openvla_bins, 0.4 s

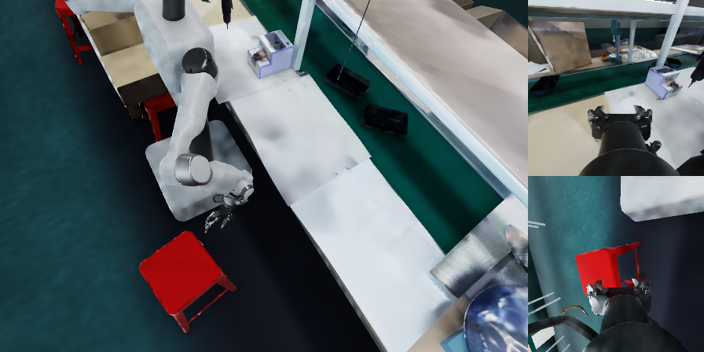R -222 237 1367, -44 73 53, 69 -11 72, 87. L -268 -880 1509, 77 22 59, 11 87 -47, 88. Camera 1102, 6 -47 -88

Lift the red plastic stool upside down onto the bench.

119 147 145 128 101 117 255 128 128 128 128 128 128 255
